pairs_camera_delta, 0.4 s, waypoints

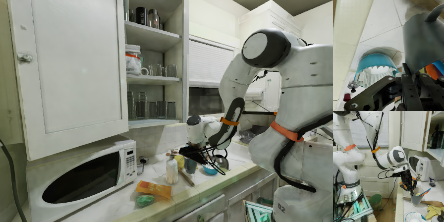R 198 317 827, 19 80 58, -79 -22 57, 8. Camera 516, -1 -100 -9

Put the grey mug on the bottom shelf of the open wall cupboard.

position x=+18 y=-174 z=-51 rotation rx=+3.4 ry=-11.3 rz=-3.2 grip=-7
